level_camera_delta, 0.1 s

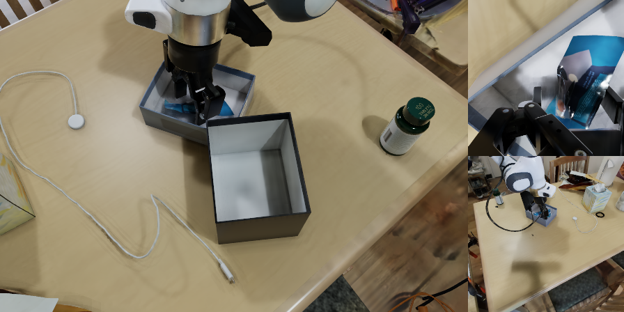R -70 551 377, -12 99 -10, 57 -2 -82, 65. Camera 567, 1 89 46, 100 -1 0

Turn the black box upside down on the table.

R501487501500500500501
